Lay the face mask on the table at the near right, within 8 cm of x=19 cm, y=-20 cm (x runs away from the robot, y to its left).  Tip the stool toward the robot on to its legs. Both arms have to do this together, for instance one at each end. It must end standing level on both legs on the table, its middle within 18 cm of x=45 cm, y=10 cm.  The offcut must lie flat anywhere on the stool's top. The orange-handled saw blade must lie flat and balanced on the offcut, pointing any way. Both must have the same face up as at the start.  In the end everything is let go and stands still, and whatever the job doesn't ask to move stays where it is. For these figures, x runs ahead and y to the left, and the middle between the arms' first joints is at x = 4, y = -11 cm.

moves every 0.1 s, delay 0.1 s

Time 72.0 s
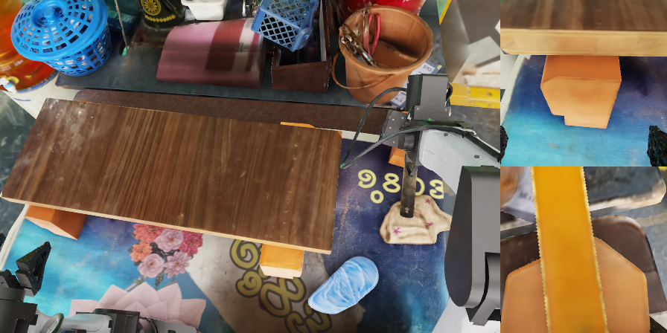C566 R566682345520584550593500462066 L384660290517554582598500480093

R500474477
R500472475
R501473477
R501477479
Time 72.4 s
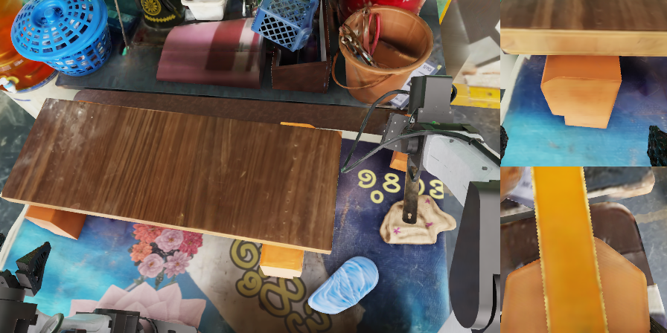C566 R565678341520585549593500463066 L384660290517554582598500480093

R501483483
R502487487
R502488490
R502488492
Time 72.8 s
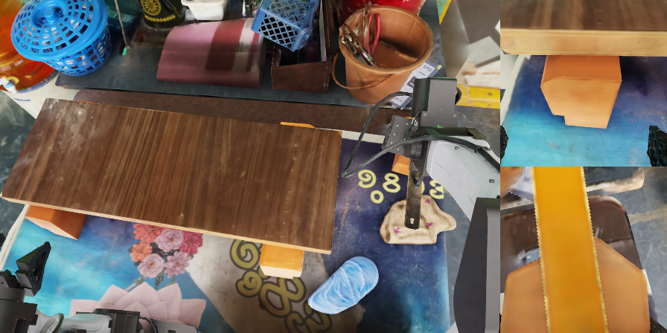C566 R565676338520585549593500463066 L384660290517554582598500480093

R502488492
R502488492
R501489494
R501492497
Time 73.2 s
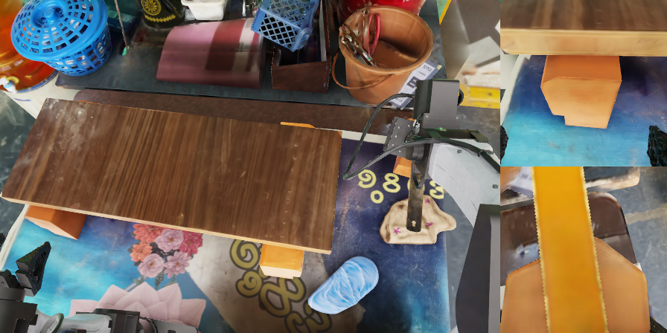C566 R565675337520585549593500462066 L384660290517554582598500480093

R500497499
hold
R500502499
hold
